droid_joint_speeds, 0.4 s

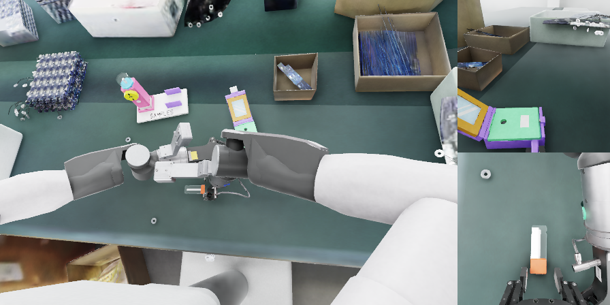R joints 67 41 -101 -109 44 43 21, 302 -1 32, 0 42 -91, 100 0 0, 37. L joints -50 33 100 -77 -53 -13 -14, 413 -67 16, 27 -87 -41, -96 -29 1, 10. Camera 152 -204 737, 33 19 -92, 6 -98 -18

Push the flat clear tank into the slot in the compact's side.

[-0.04, -0.05, -0.01, 0.06, -0.01, -0.02, -0.02, 0.48, 0.00, 0.00, 0.00, 0.00, 0.00, 0.00, 0.00, 1.00]
